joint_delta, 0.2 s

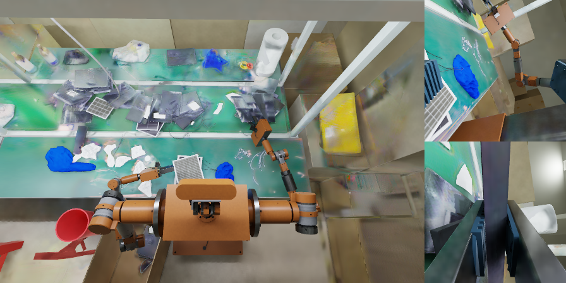R joints 105 -64 -107 -96 22 25 -67, 573 -289 175, 94 25 -23, 28 -19 94, 11. L joints -62 -88 74 -136 -91 85 4, 243 202 220, 29 -95 -11, -35 -21 91, 88. Camera -33 -8 1342, 36 -1 -93, 0 -100 1

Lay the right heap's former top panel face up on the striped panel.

R561530450474656545536489 L456512499492472505557501
